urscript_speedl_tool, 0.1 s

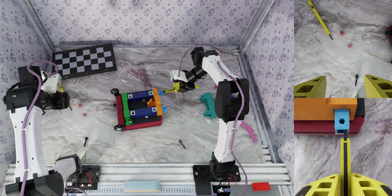R 141 848 549, -61 79 -10, -17 -1 98, 12. L -343 698 395, -1 88 47, 100 0 2, 42. Camera 953, 0 86 50, 100 0 0

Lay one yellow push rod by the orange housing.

speedl(in_tool([-0.003, 0.002, 0.002, 0.00, 0.00, 0.00]), a=5) # right
rq_move(255) # right
speedl(in_tool([0.000, 0.000, 0.000, 0.00, 0.00, 0.00]), a=5) # left
rq_move(139) # left
